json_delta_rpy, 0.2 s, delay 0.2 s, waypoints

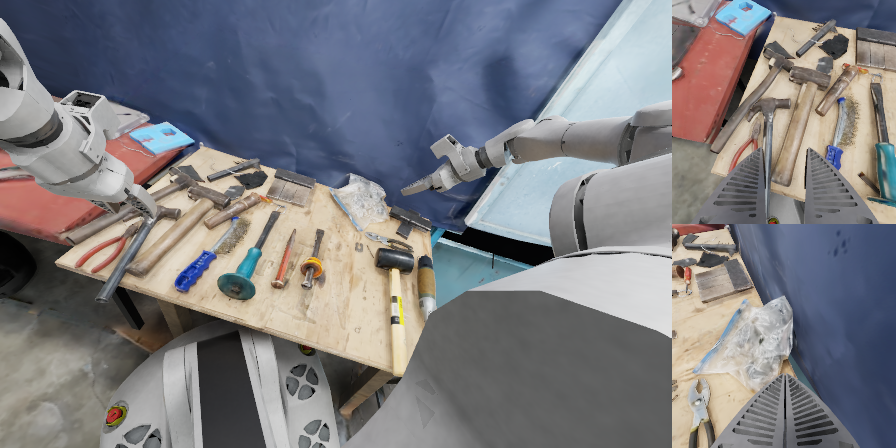R 382 -602 103, 50 26 -83, 50 -86 3, 0. L 362 110 155, 39 -15 -91, -37 -93 0, 55. Base. Head -27 47. Camera -114 -3 577, 58 -44 -68, -40 -89 23

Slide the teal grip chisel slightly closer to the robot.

{"right": {"position": {"x": 20.3, "y": -0.2, "z": -7.0}, "rotation": {"roll": 1.8, "pitch": -2.4, "yaw": -7.2}}, "left": {"position": {"x": -0.2, "y": -0.3, "z": -0.3}, "rotation": {"roll": 0.1, "pitch": 0.1, "yaw": -0.1}}, "base": {"forward": -0.4, "left": -0.1, "turn_left": -0.1}, "head": {"pan": -0.1, "tilt": -0.6}}
